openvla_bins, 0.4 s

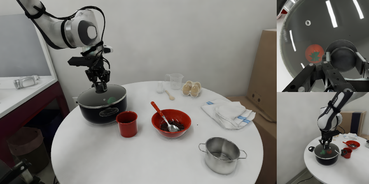R -187 -20 765, 9 89 44, -90 -12 42, 45. Camera 456, -8 -89 -44

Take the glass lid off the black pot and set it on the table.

128 107 109 128 128 128 13
